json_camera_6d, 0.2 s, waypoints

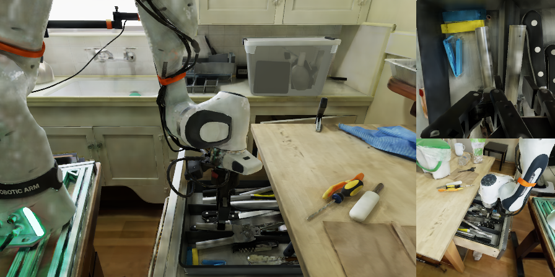R 35 227 671, -7 97 25, 1 -25 97, 31. Camera 382, 1 -89 -45
{"arm": {"position": [0.035, 0.227, 0.671], "rotation": [-0.997, -0.071, -0.008, 0.010, -0.250, 0.968], "gripper": 0.031}}

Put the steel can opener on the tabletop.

{"arm": {"position": [0.044, 0.240, 0.677], "rotation": [-0.998, -0.070, 0.001, 0.018, -0.237, 0.971], "gripper": 0.031}}
